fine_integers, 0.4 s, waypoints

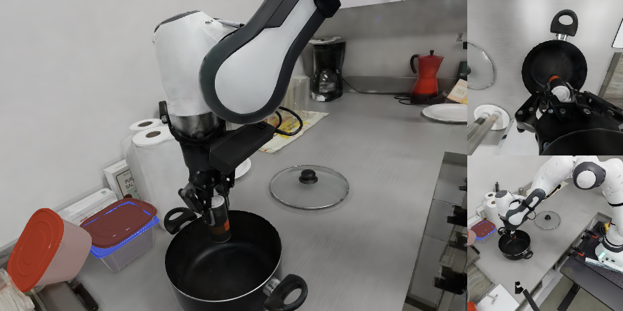R 582 311 194, -1 0 -100, -3 100 0, 41. Camera 258 596 529, 60 -66 -45, -78 -62 -13
58217,31097,19408,524,-31356,36,4107

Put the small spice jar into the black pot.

59181,31672,11559,555,-31363,36,138
